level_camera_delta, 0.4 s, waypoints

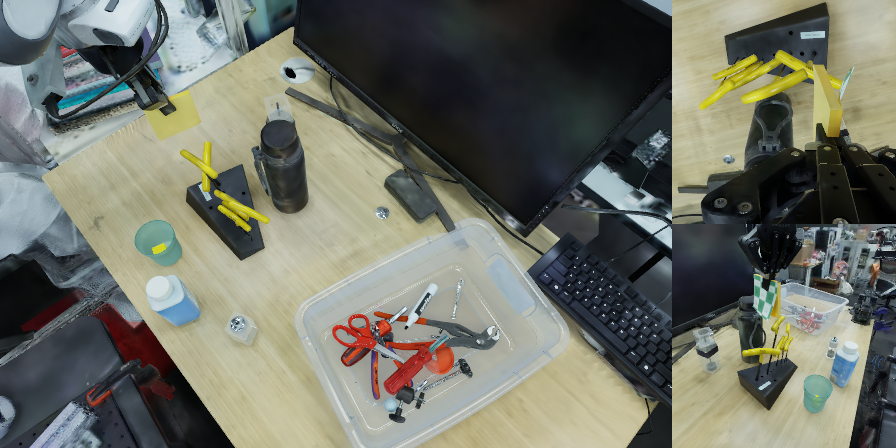R -265 527 472, 17 98 10, -44 -1 90, 2. Camera 854, 0 89 45, 100 0 0

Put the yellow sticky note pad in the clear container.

R647490420496473502498
